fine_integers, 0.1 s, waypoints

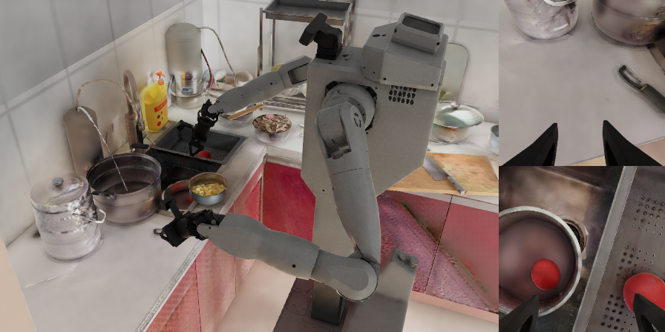R 688 -153 254, 39 9 -92, 30 -95 3, 79. L 446 476 373, 79 -20 -58, -25 -97 -1, 37. Camera -241 1476 1434, 31 -76 -56, -93 -38 0
68794,-15306,25435,-30071,-4743,-6356,7869,44594,47605,37338,26806,-3416,13759,3718

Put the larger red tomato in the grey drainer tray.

67970,-7216,22226,-30111,-6275,-5927,7962,44600,47626,37339,26759,-3399,13807,3871
